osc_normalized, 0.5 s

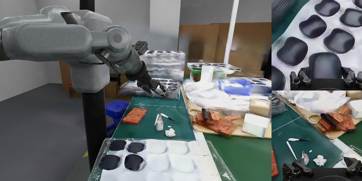R 372 -193 249, 40 59 -70, 80 -60 -5, 89. L 185 605 112, 48 22 -85, 42 -91 0, 74. Camera 388 -819 473, -17 94 -31, 98 18 0

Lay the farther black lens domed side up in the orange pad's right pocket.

[-0.060, 0.409, 0.112, 0.371, 0.368, 0.074, -1.00, 0.069, -0.361, 0.542, 0.010, -0.484, -0.339, -0.41]
